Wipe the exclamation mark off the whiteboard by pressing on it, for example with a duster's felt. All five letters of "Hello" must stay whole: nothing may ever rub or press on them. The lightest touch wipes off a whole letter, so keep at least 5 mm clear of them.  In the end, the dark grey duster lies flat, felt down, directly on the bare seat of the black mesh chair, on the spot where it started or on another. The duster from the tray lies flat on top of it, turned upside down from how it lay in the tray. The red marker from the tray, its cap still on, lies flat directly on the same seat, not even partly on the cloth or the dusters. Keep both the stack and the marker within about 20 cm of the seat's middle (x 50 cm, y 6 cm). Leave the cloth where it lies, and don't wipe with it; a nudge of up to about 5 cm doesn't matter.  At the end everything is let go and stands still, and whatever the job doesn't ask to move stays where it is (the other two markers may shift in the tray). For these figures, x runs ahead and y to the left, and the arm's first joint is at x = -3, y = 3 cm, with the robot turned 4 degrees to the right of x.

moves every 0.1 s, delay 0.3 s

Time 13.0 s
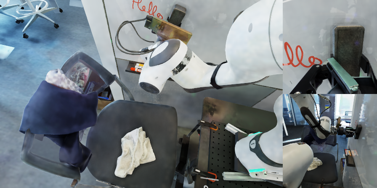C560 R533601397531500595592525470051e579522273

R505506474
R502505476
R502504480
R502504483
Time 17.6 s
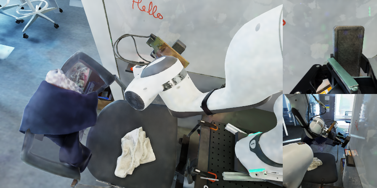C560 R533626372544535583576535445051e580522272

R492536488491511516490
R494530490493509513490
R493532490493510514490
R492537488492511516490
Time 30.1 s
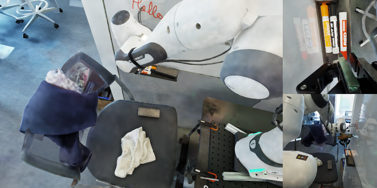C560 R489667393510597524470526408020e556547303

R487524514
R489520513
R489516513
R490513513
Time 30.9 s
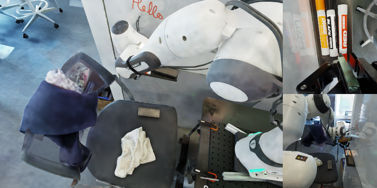C560 R487677394510596525470527408020e553554305

R492515513
R492516513
R492516512
R492516511
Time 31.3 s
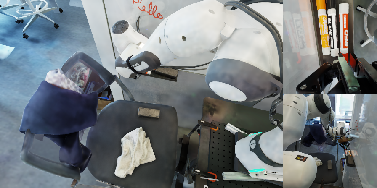C560 R487677395510596525470527408020e552554306

R492515510
R492513508
R492512506
R493511504
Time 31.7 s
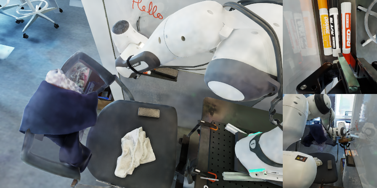C560 R487678396510596525469527409020e552555307

R494510503
R494510503
R495509503
R496510503
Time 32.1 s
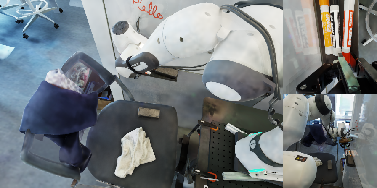C560 R487679398509596526469527409020e552556307

R496509502
R497509502
R497509502
R497509501
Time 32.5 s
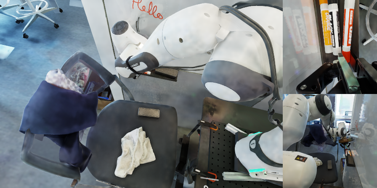C560 R486679398509596526470527409020e552557307

R498508501
R498508500
R498499498
R497488495
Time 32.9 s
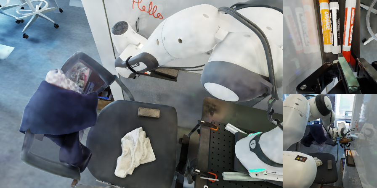C560 R486679398509596526470528409020e551557308

R498478492
R500468490
R508452487
R518438484
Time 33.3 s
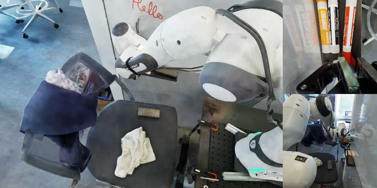C560 R486680399509596526469528409020e551558308

R523447486
R524460488499501497500
R523476491499500497500
R520486494500500496500
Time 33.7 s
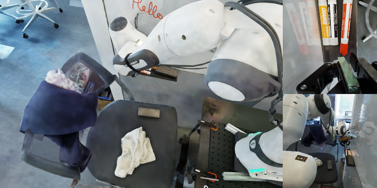C560 R483672397506596527469527409020e553554306

R518489496501500496500
R516489497501499496500
R513488497
R509489498
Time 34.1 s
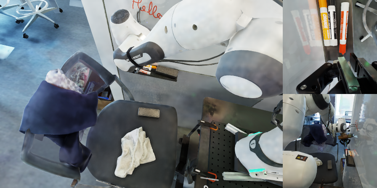C560 R486667395507597525468526409020e556548304

R505492498
R502496499
hold
R499503501
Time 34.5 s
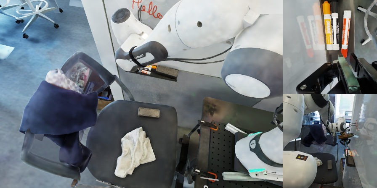C560 R489664395509596526470527409020e557546303

R498503502
R498503502
R497502503
R497502503
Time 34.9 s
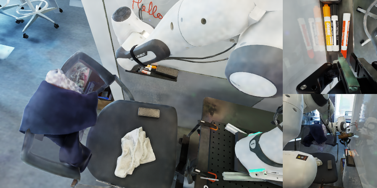C560 R490663394510596525470527409020e558545303

R497502503
R497502503
R497502503
R497501503
R497501503
R497500503
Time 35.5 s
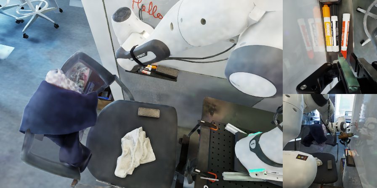C560 R490664394510596525469527409020e558545303

R497500502
R498500502
hold
hold
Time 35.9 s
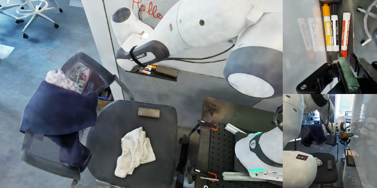C560 R489664394510596526469527409020e557545303

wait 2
R497512505
R494523509
R493524508
R491528508
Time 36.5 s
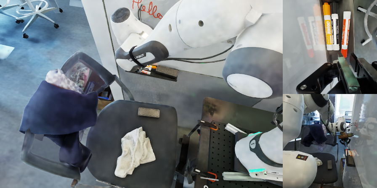C560 R489664395510596526469528409020e557546303

R489526506
R488523505
R489516503
R491514501498501503500
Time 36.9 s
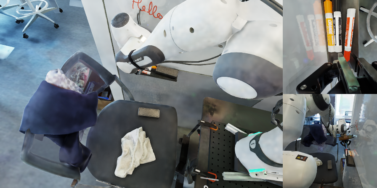C560 R489670397511596527470529409020e554551305

R493513499498501503500
R494512497498501503500
R494510497498501503500
R494509496498501503500
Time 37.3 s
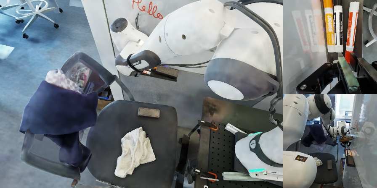C560 R487675399511595528470530409020e552555307

R495511496498501503500
R495512496498501502500
R495514496498501502500
R496516496498501502500
R496517496498501502500
R496517496498501502500
R496517496498501502500
R496517496498501502500
R496517496498501502500
R497517496498501502500
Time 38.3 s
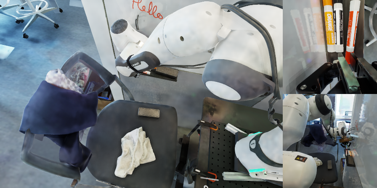C560 R487677400511595528470530409020e552556307

R497517496498501502500
R497517496497501502500
R497517496497501502500
R496510494497500502500
R496504492498500502500
R497494489498500502500
R498484486498500502500
R505467483498500502500
R512451479497501502500
R516457480497501501500
R517470480497501500500
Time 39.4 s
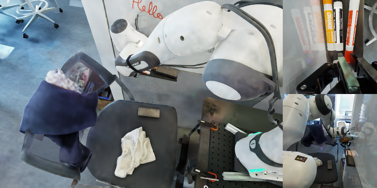C560 R486675400510595528470530409020e552555307

R516485481497500499500
R514495483497500498500
R512499485497499498500
R511498487498499498500
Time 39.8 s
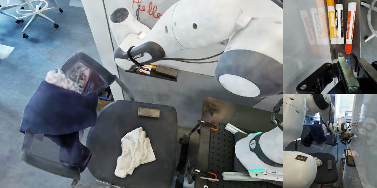C560 R486665399507596528468529410020e556549305

R509496489
R506495492
R504496496
R502497499
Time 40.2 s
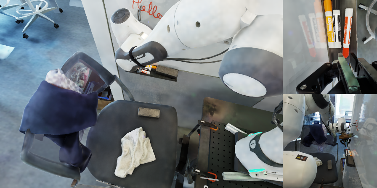C560 R488665396509596527469528409020e557547304

hold
R499501502
R498502502
R498502502
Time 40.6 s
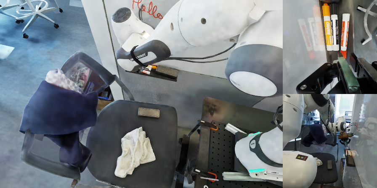C560 R490664394509596526469528409020e558545303

R498502502
R498502502
R498502502
R498502502
R498502502
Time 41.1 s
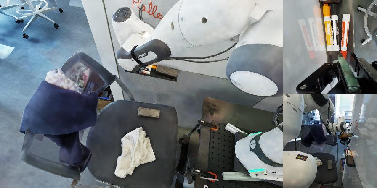C560 R490663394509596526469528409020e558545303

R498502502
R498502502
R498501502
R497500502
R497500502
R497500502
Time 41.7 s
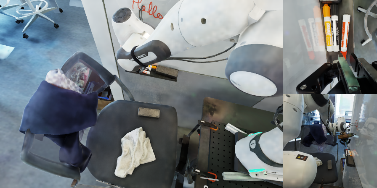C560 R490664394509596526469528409020e558545303

R498500501
hold
hold
hold
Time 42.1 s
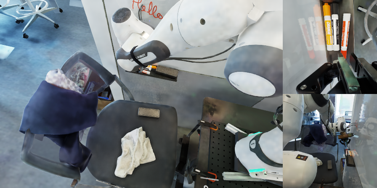C560 R489664395509596526470528409020e558545303

hold
R497512505
R493523509
R492524508
R490528509
R489526508
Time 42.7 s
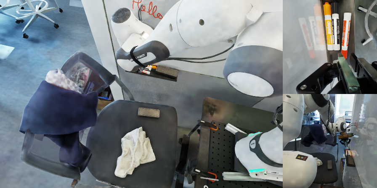C560 R489665395509596527470528409020e557546304

R488524507
R489517505
R490514503
R492512501
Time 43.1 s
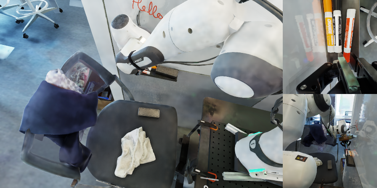C560 R488672398511596527470529409020e554552306

R493512499499501503500
R494510498499501503500
R494508499499501503500
R495509499
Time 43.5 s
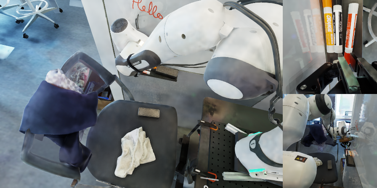C560 R487676399511596527471529409020e553555308

R496510500
R496511500
R497512500
R496511500
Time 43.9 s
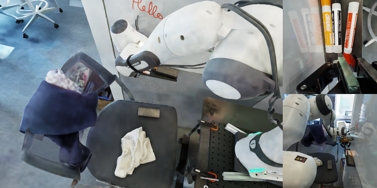C560 R487678399511596527470529409020e552556308

R497509499
R498508499
R498507498
R498507498
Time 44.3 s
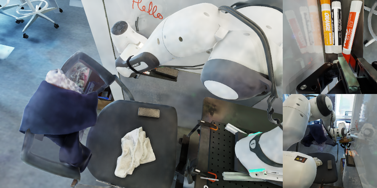C560 R487679399511596527470529409020e552557309

R498507498
R498507498
R498505497
R498502498
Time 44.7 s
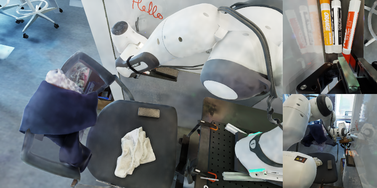C560 R486680400510596527470528409020e552558309

R498502498
R498502498500500500480
R498502498500500500480
R498502498500500500482
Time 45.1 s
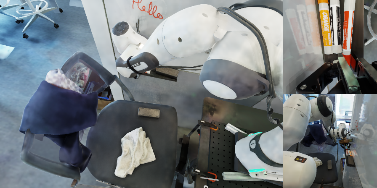C560 R486681400509596526469528409020e552558309

R498502498500500500483
R498502498500500500483
R498502498
R499502498
R499502498
R499502498
R497490495
R496478492
R496468487
R498459483
R508462470
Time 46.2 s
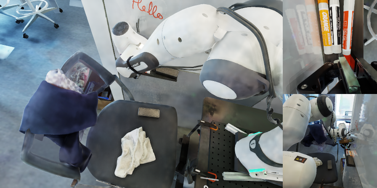C560 R486681399509596526469528409017e552558309

R520468459
R529476451
R534481447
R535484447
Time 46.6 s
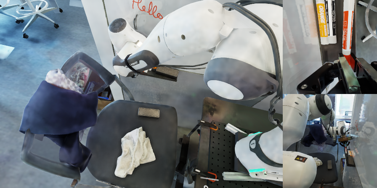C560 R482675396507596526470527409017e553554306

R536485447
R536489447500502500490
R535493447499503501490
R535495449498503501490
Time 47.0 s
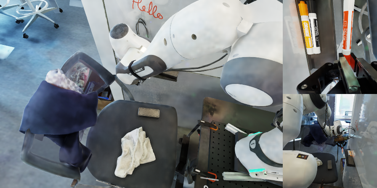C560 R487673383508596525470526408017e555547300

R533500452497504501490
R531504453497504502490
R529508453496504503490
R527511452495505504490
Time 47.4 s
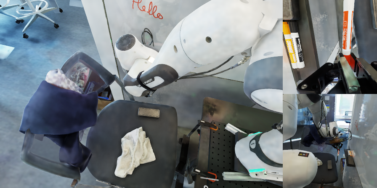C560 R493675369508597523468524408017e559540294

R525512451494506504490
R524512451493506505490
R519505463495505504490
R519505464495505504490
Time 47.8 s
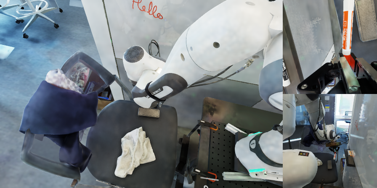C560 R499681357506598519465520408017e561538292

R519506463494506504490
R521509458493506504490
R518504467495505503490
R518505467495504503490
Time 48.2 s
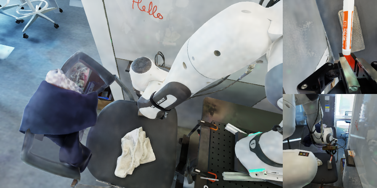C560 R503688347504599514461515409017e561537291

R518507465494505504490
R520511460493505504490
R521517461494504504490
R520522465495503503490
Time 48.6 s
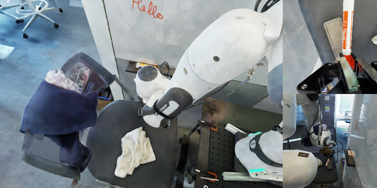C560 R506694337502600509457509410017e561537292

R518525470496502502490
R514528479
R511528487
R508526493
